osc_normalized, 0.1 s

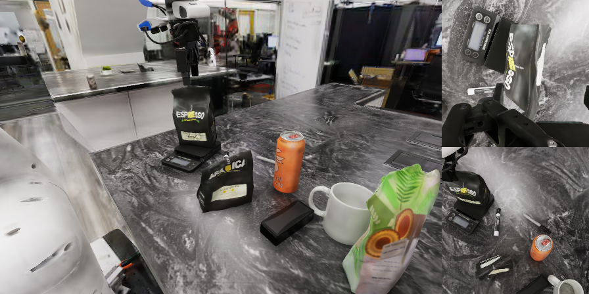R 479 170 253, 9 6 -99, 84 53 11, 85. Camera 18 -372 382, 65 60 -46, 67 -74 -3

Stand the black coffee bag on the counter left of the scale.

[0.004, 0.002, -0.004, 0.000, 0.000, 0.000, -0.91]
